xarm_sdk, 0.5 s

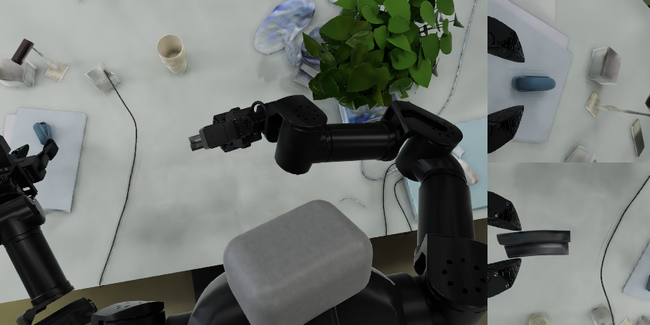R 408 69 164, 18 44 -88, 96 13 26, 39. L 496 582 71, 71 6 -70, 9 -100 1, 61. Camera 156 48 1130, 17 -3 -98, -18 -98 0
right.set_servo_cartesian([407.9, 69.1, 164.2, 163.8, -23.8, 104.2])
right.set_gripper_position(359)
left.set_servo_cartesian([495.9, 581.6, 70.7, 179.6, -45.3, 5.2])
left.set_gripper_position(557)

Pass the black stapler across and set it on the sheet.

right.set_servo_cartesian([404.1, 76.6, 171.4, 163.5, -24.3, 104.8])
right.set_gripper_position(0)
left.set_servo_cartesian([495.9, 581.4, 70.6, 179.6, -45.3, 5.2])
left.set_gripper_position(561)
